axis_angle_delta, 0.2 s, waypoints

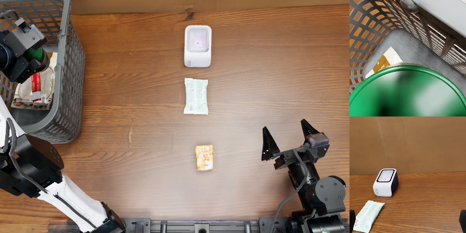R 241 -202 203, 97 22 -3, 22 -96 -16, 101. L 425 440 270, 50 -14 -85, -71 -63 -31, 67. Camera 24 34 915, 34 5 -94, 0 -100 -5

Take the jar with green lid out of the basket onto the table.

right position: 0.0 0.0 0.0; rotation: 0.17 -0.98 0.05 0.1
left position: -1.7 -1.4 5.9; rotation: 0.69 -0.62 0.37 8.1; gripper: 6.1
